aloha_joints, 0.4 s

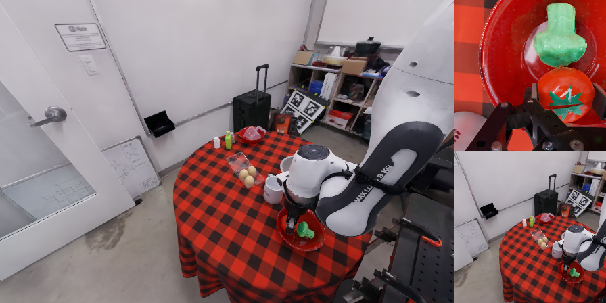R joints 7 36 1 -138 -10 173 -3, 451 84 41, -2 0 -100, -35 94 1, 58. Camera 361 442 642, 59 -51 -63, -68 -73 -5
[0.118, 0.625, 0.023, -2.404, -0.176, 3.012, -0.056, 0.66]

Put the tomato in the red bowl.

[0.124, 0.627, 0.018, -2.408, -0.176, 3.034, -0.050, 0.20]
